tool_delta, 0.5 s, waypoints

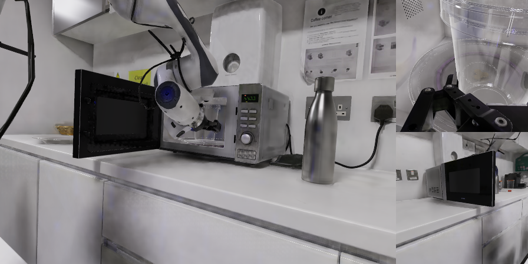R 32 29 914, 33 28 90, 94 1 -35, 81. Camera 131, 0 4 100, 100 -5 0

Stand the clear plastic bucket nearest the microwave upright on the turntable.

R491497520498499499460
